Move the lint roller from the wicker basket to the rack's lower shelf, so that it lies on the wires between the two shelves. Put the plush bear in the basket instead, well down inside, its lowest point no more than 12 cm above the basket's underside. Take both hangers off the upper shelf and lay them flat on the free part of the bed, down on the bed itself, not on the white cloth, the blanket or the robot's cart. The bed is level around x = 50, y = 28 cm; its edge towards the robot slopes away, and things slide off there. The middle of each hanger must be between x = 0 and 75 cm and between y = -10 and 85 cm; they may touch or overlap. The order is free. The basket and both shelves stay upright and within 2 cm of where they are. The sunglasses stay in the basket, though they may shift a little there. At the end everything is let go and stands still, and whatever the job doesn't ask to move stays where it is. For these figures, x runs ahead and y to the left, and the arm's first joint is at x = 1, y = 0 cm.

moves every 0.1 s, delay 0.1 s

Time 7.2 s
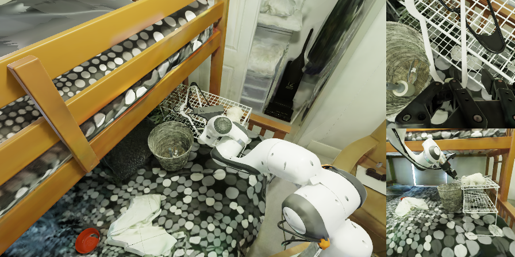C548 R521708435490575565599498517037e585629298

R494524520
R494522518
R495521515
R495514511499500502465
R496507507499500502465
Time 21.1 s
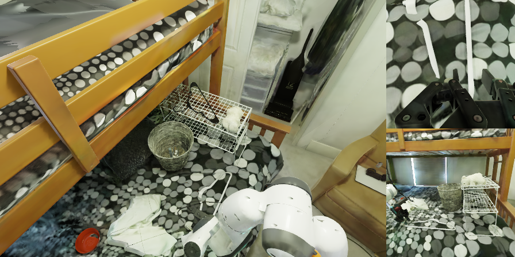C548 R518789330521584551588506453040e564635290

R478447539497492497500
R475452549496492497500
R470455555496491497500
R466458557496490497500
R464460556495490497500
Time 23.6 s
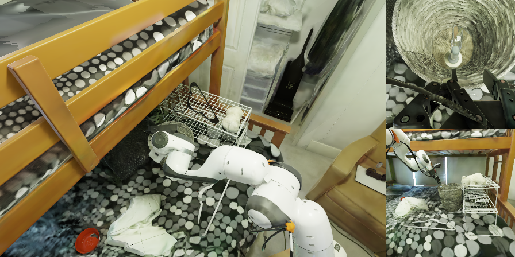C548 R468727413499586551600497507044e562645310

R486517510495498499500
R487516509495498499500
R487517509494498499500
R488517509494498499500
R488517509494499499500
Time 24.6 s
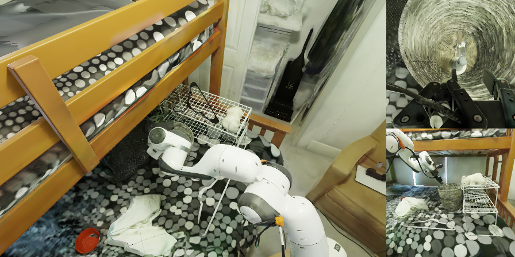C548 R464729418499586551599495510044e558652315

R494515499494500500500
R494512501496500500500
R495507502
R496502503
R498498501
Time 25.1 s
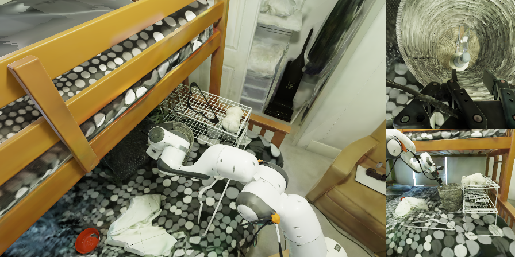C548 R463733418499589547599495510044e557655317

R499496500
R501497499
R501498499
R502500498
R502500498
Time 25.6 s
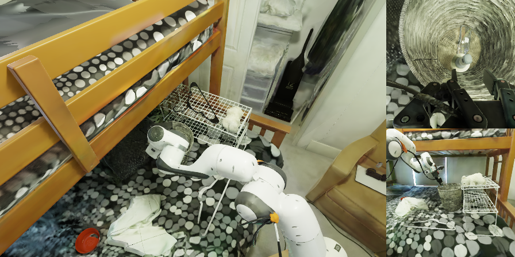C548 R462733419499589546599496510044e556656317

R502500498
R502500498
R502500498
R502500498
R502500498
R502500498
R502499499
R501498499
R501498499
R501498499
R501498500
hold
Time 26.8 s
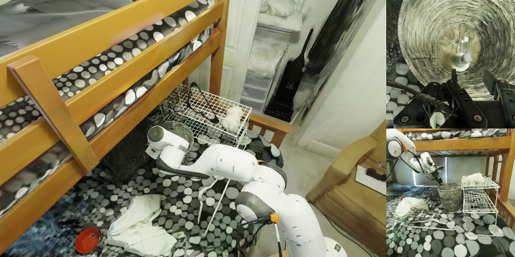C548 R462733418499589546599495510044e557655317

hold
hold
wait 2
R501509506496501501500
R502517511491501502500
R502530518486502503500
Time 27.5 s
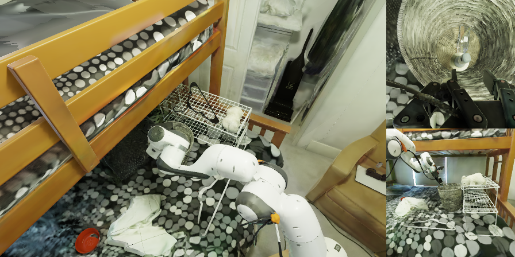C548 R463733418499589545599496510044e557656317

R500540526482502504500
R495543528484502504500
R491544527487501505500
R488542523492500504500
R487539518495500503500
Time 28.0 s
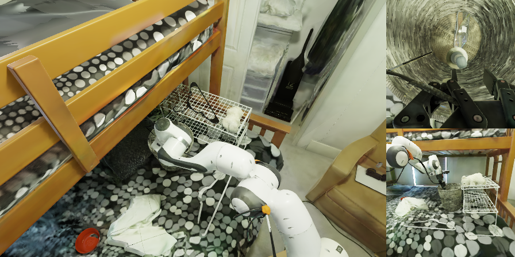C548 R466745424499595531600499507044e556666324

R488534514496500503500
R489530512497500503500
R490520510498499502460
R491512508498499502460
R492506506498499502460
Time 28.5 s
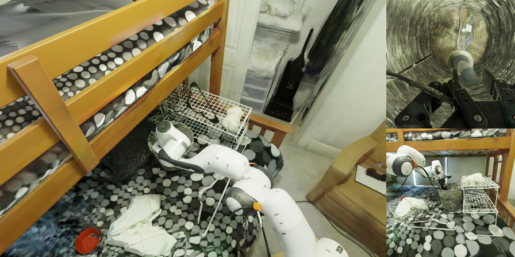C548 R465756427499596528600500506036e553676328

R493503504498499502469
R494503503498499502479
R494503503498499502481
R494503503499500502481
R494503503499500502481
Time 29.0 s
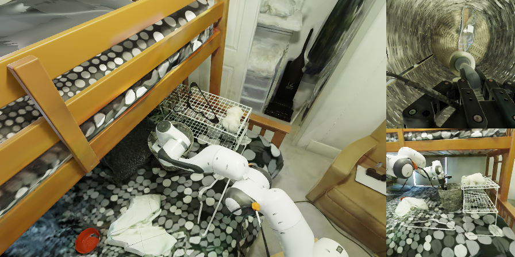C548 R465756428498596528600500507019e553678328

R495502503
R495502503
R495502502
R495502502
R496495502501501503490
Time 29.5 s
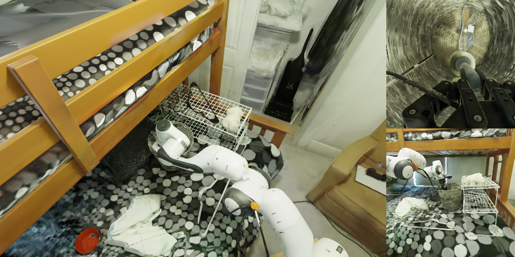C548 R464756428498596527600500508019e552680329

R496487501502501503490
R496475500504501503490
R496464499505501504490
R498454499506501504490
R501447499507501503490
R504456499506502502490
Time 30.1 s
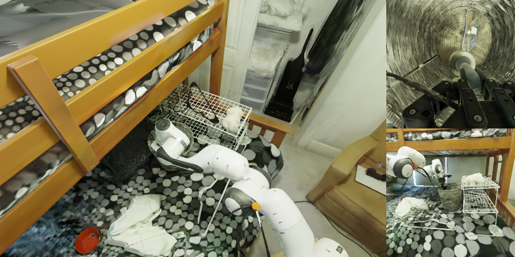C548 R462751428496596528600502509019e552678328

R505467499505502502490
R506479500504502501490
R506486501504503501490
R506487502504503501490
R506486504504503502490
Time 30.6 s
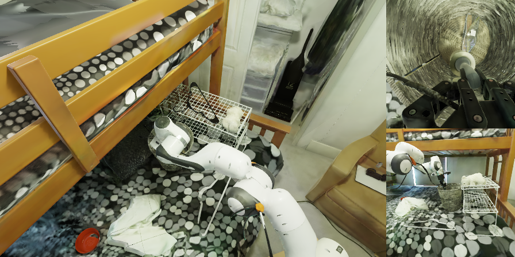C548 R462745427495595530600502509019e554672327

R507486503504502501490
R508491501
R506498498
R503503497
R500506497
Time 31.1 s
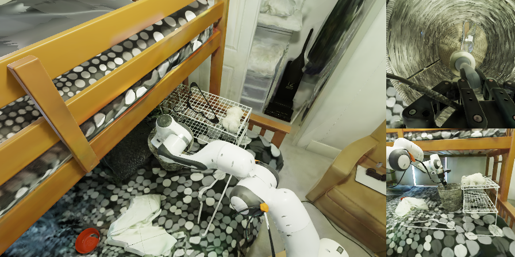C548 R464740428494594534600504507019e556668326

R499505499
R498502501
R498500502
R498498502
R498498502
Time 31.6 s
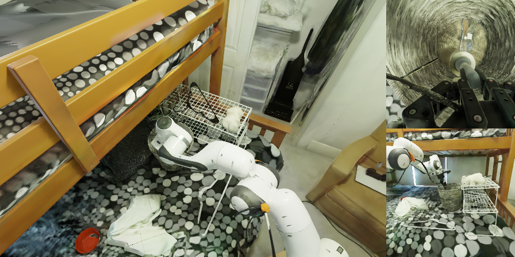C548 R464742427495594534600503507019e556667326

R498498502
R498499502
R498499502
R498500501
R499501501
hold
R499502500
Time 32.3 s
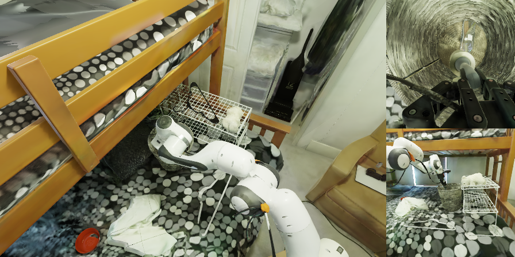C548 R464741428494594534600504507019e556667325

R499502500
R499502500
R503490496504500499490
R507479491508501499490
R514460483515502500490
R521444472519503500490
R532434462522504499490
R541431455523504499490
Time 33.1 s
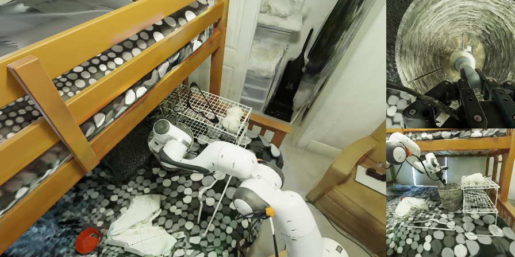C548 R463731427494587549600503507019e558659320

R539452461516503499490
R545458459516503500490
R548460460517504500490
R553456457520505500490
R556452452521505500490
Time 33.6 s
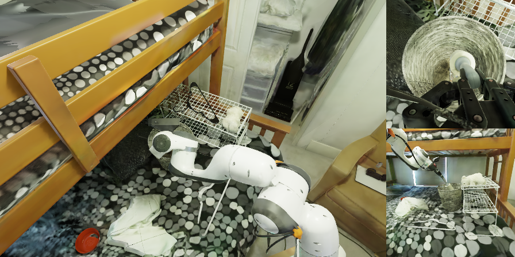C548 R471709419499571571600499502019e566639304

R561454450522505500490
R552471459515504500490
R556476459515505499490
R557493466514506498490
R561505470514508497490
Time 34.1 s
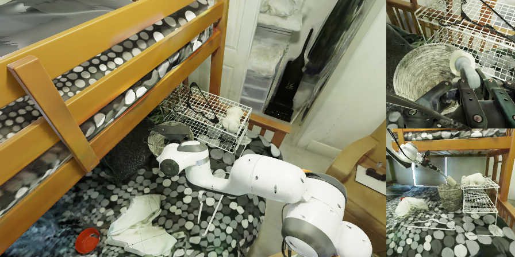C548 R485693408504550586600499496019e578628290

R558514473512508497490
R553526479509507497490
R548534484507507497490
R544540488505507497490
R534531490503505497490
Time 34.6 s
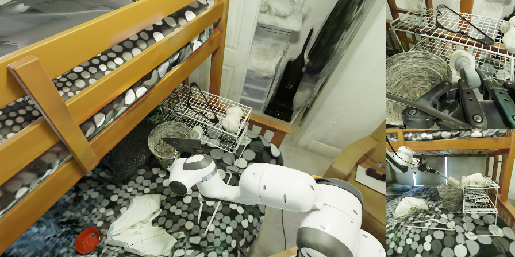C548 R501698404515537592599497486019e582625285

R531532495503505497490
R530534500504505497490
R533541504505506497490
R527535502503504497490
R528536506504505497490
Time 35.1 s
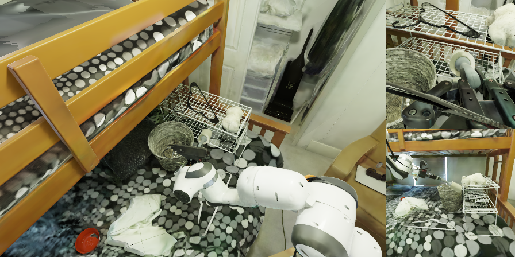C548 R510709404523531592597494478019e580627287

R529535510505505497490
R533537515507506497490
R527531511505504498490
R527532514506504498490
R527530518507504497490
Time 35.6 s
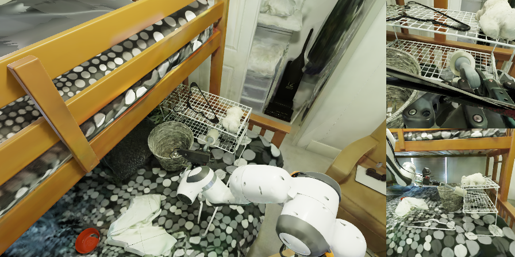C548 R518719410530523593596493471019e574630293

R529531524509505497490
R523526519506504498490
R522527523507504498490
R523526526508504498490
R526527530510504498490
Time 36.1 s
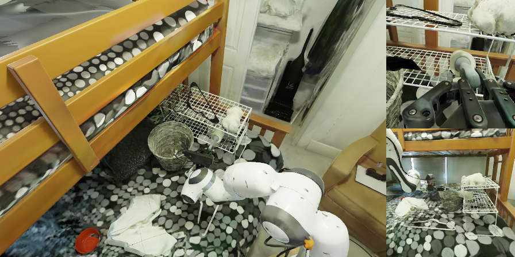C548 R526727418535512593594493465019e568636300

R521524523507503498490
R522526525508503498490
R523526527509503498490
R525528531511504498490
R521525524507503498490
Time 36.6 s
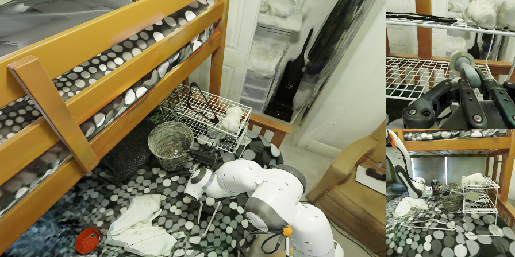C548 R533734428539499592592496461019e561645308

R522527526508503498490
R523527527509503498490
R526528531511503498490
R527530532510503498490
R525531531508502498490
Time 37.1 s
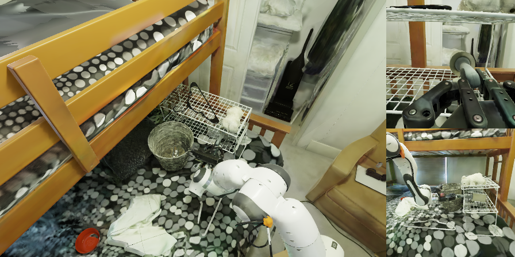C548 R539741438542486590591498458019e556656317

R521526525506502499490
R517522521503502500490
R514519517
R513516514501501500490
R513514511
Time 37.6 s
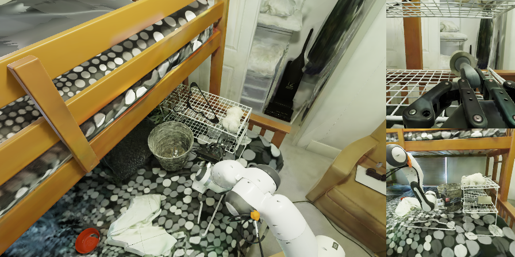C548 R544748447543479588590500456019e553668323

R514514509
R514514508
R514514507
R513514507
R513514508
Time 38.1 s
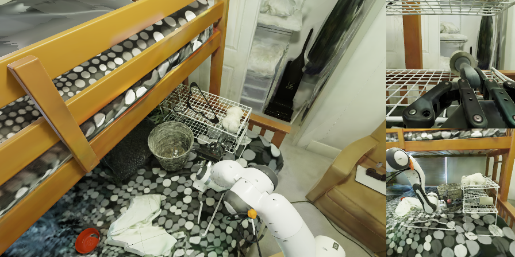C548 R545750450543477587590500456019e553672325

R513513506498501501526
R512511504498501501526
R512510502497500501526
R511510501497500501517
R511511500497500501508
